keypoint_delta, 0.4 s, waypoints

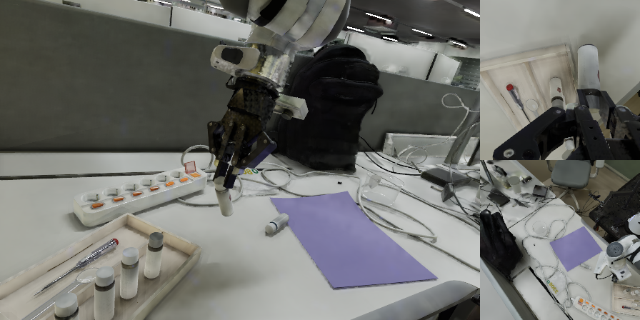R 10 202 431, -17 94 -30, 78 -6 -62, 20. Camera 366, 6 36 93, 98 -18 0

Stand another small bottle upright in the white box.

R465551530459444422430449448
